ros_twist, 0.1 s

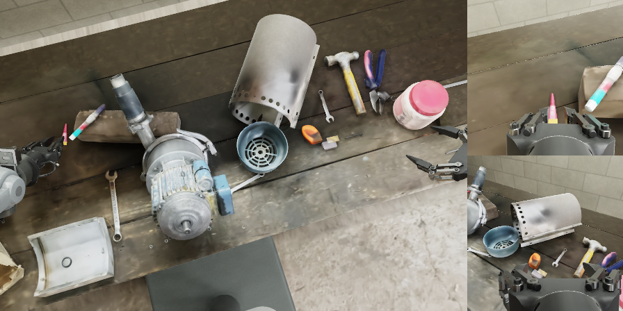R 304 -564 262, 71 40 -59, 51 -86 4, 89. L 635 283 57, 63 -21 -74, -33 -95 -1, 27. Camera 186 -95 1073, 25 -7 -97, -29 -96 0

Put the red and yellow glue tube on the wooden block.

right_twist: {linear: {x: 0.000, y: 0.000, z: 0.000}, angular: {x: 0.00, y: 0.00, z: 0.00}}
right_gripper: {position: 0.089}
left_twist: {linear: {x: -0.002, y: 0.009, z: -0.020}, angular: {x: -0.06, y: -0.15, z: 0.12}}
left_gripper: {position: 0.027}
